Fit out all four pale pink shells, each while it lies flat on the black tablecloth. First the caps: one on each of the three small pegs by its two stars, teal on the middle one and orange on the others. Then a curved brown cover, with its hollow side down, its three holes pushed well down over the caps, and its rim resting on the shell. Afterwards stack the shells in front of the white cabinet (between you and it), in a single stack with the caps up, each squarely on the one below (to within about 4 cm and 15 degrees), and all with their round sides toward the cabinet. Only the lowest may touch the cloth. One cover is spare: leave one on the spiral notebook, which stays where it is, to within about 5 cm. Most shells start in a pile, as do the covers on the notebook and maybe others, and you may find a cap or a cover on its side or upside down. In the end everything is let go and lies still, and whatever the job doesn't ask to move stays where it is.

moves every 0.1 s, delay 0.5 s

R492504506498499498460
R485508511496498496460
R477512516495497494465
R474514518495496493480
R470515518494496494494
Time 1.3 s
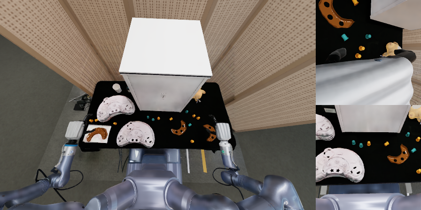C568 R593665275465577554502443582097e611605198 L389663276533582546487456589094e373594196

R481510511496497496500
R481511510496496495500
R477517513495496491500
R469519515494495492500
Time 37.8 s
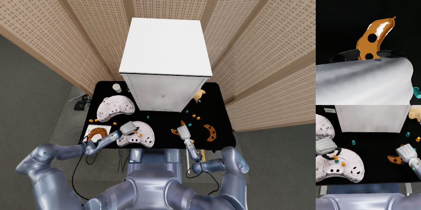C568 R553716266499600503467497594033e593624222 L455703265526594476567500574016e390603232

L491504495
L494503497
L496505497
L497506498
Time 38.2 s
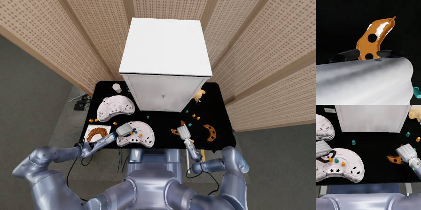C568 R553716266499600503467497594033e593624222 L448705262525594477567500574016e388604229

L497507497
L497507498
L499504499
hold
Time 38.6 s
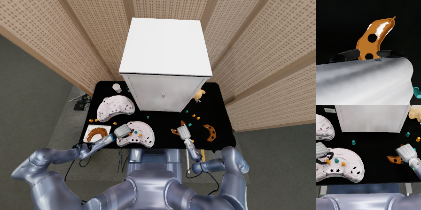C568 R553716266499600503467497594033e593624222 L445706261526594477567500574016e388606228

hold
hold
L500503499
L500505499
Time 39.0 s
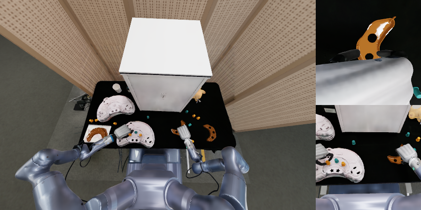C568 R553716266499600503467497594033e593624222 L444709260526594477567500574016e388608227

L500506499
L500506500
L499504499
L499502499
hold
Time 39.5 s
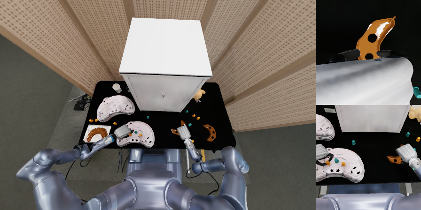C568 R553716266499600503467497594033e593624222 L444710260526594477567500574016e388609227

hold
hold
L499503500
L500505501
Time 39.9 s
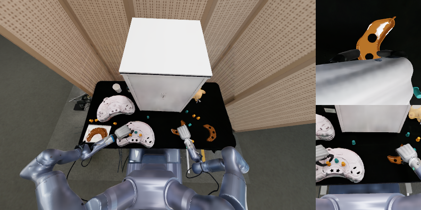C568 R553716266499600503467497594033e593624222 L444711260526594477567500574016e388610227

L500504501
hold
hold
hold
hold
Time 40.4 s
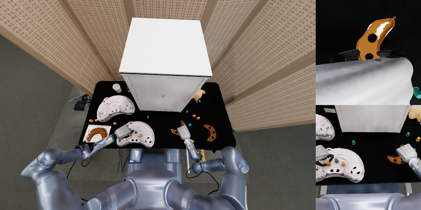C568 R553716266499600503467497594033e593624222 L444712260526594477567500574016e389611227

R500502501500501500529 L500500500500500501527
R500504502500500500529 L500499500500500501527
R499507501500500500514 L500490500500499500516
R499509501 L500481501501499500505
R499510499 L496481502501498500500
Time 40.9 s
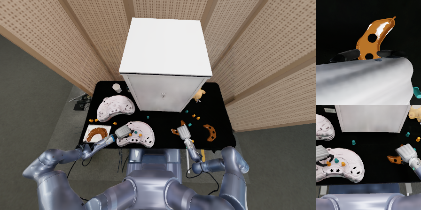C568 R553716266499600503467497594033e592624222 L444713260526594477567500574016e389612227

R500509500 L491485502501497501500
R499506499 L480485502501493502500
R499502499 L471483502501489502500
L468483502502488502500
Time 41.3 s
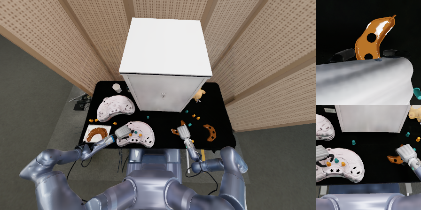C568 R553718266500600503468497595058e592625222 L444710260526594477566500575032e388609226

L469484502502488501500
L467486501502487501500
L466487502502487502500
L478491501501492501500
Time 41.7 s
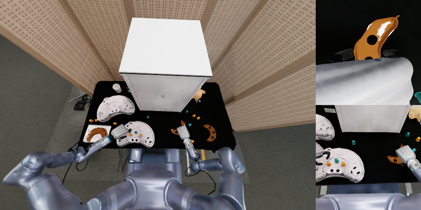C568 R553721266500600503468497595058e590628221 L438704260526595480561500579032e384603224

L478491501501492501500
L472489501501489501500
L465488501501487501500
L477492501500492501500
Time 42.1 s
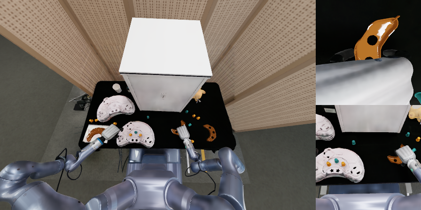C568 R553721266500600503468497595058e590628221 L425698261527596488546499589032e379597217

L477493501500492501500
L472491501500490501500
L465489501500488502500
L478492501501492501500
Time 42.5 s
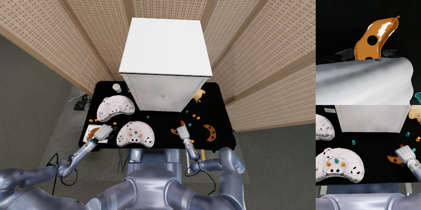C568 R553721266499600503468497595058e590628221 L414694262527596493533498594032e377593212

L477493500501492501500
L471491500500489501500
L464489501500487501500
L478492501500492500500
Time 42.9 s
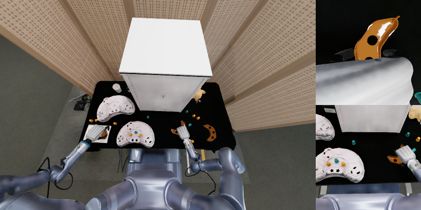C568 R553721266499600503468497595058e590628221 L402690262526596496520498598032e376589209

L477493501500493501500
L470491501500490501500
L463489500499488501500
L476493500499492501500
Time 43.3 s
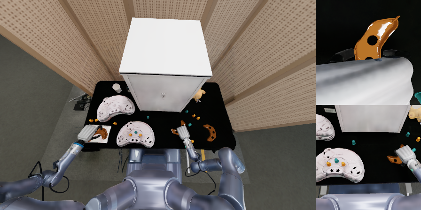C568 R553721266499600503468497595058e590628221 L391687262525597501506498600032e375586206

L477493500500493501500
L472491500500490500500
L463488500499488501500
L477492500499492501500
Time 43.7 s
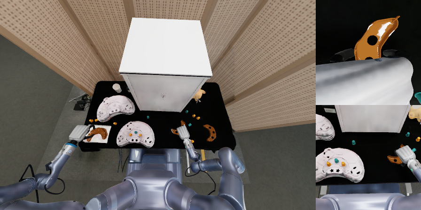C568 R553721266499600503468497595058e590628221 L380683263525597504493498600032e375583204

L477492500499493501500
L473490500499491499500
L467488501500490501500
L478491501500493501500
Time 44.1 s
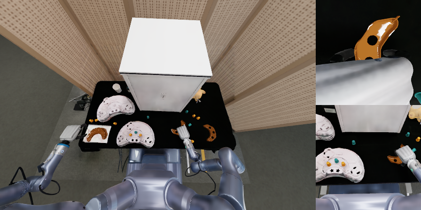C568 R553721266499600503468497595058e590628221 L369680263524597507479498598032e375579202

L484493501499494500500
L485493501499494499500
L486492501500495500500
L489494500499497500500
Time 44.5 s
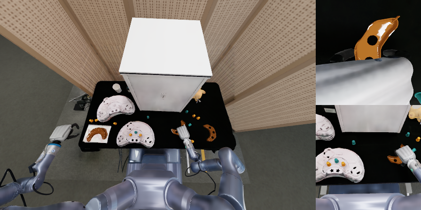C568 R553721266499600503468497595058e590628221 L357676263523597510467499594032e376576202

L491496501499497500500
L492497501
L494497500500498500500
L494496500500498500500
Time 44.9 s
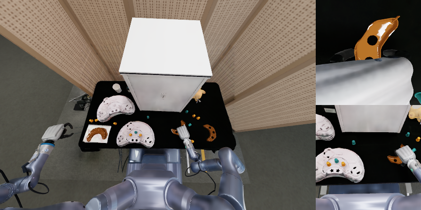C568 R553721266499600503468497595058e590628221 L350673263523597511459499591032e377573201

L494497500499498500500
L494497500499498500500
L498498501
hold
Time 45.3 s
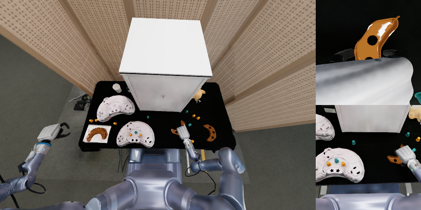C568 R553721266499600503468497595058e590628221 L346671264523597512455500589032e377572201

hold
hold
hold
hold
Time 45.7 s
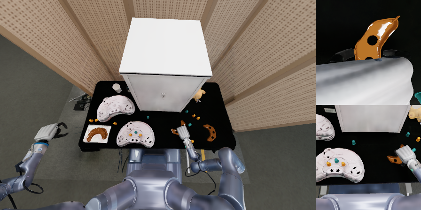C568 R553721266499600503468497595058e590628221 L344670264523597512453500588032e377571201

hold
hold
R500500500500500500460 L515499502499501494529
R500500500500500500460 L529499505498502489529
R500500500500500500460 L520499504498503493515
